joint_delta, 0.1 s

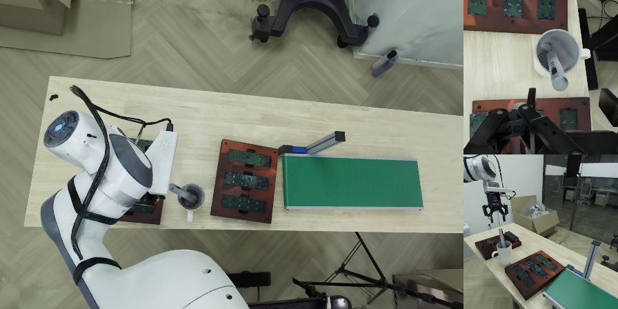R joints 25 31 7 -95 -20 104 -42, 530 245 242, -16 -41 -90, -98 16 11, 70. Camera 454 204 1004, 20 -18 -96, -3 -98 18

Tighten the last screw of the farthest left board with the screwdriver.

R494507497479494526502499
